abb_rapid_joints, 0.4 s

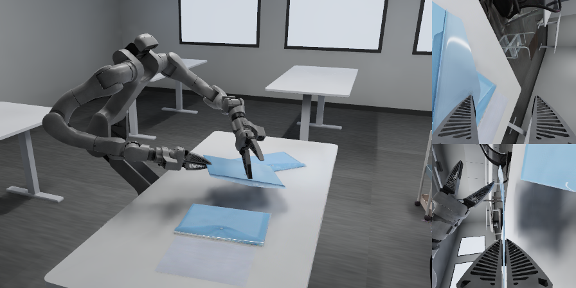R joints -110 -33 11 -137 113 -11 0, 389 -146 146, 85 47 -24, -21 -12 -97, 5. L joints -1 17 65 -92 -147 -14 43, 627 -237 201, 49 -67 -55, 43 -37 83, 118. Camera 982 -1666 838, -32 88 -34, 94 34 0
T_ROB_R: MoveAbsJ [-109.7,-33.1,10.6,-136.9,113.4,-10.8,0.0], vmax, fine, tool0;
T_ROB_R: g_MoveTo 5.1;
T_ROB_L: MoveAbsJ [-1.2,17.1,65.0,-91.8,-146.8,-13.6,43.4], vmax, fine, tool0;
T_ROB_L: g_MoveTo 118.4;

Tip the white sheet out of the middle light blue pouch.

T_ROB_R: MoveAbsJ [-111.5,-29.6,9.8,-132.1,110.1,-9.0,9.1], vmax, fine, tool0;
T_ROB_R: g_MoveTo 0.0;
T_ROB_L: MoveAbsJ [-0.8,24.0,61.3,-103.8,-148.1,-17.1,49.1], vmax, fine, tool0;
T_ROB_L: g_MoveTo 120.0;
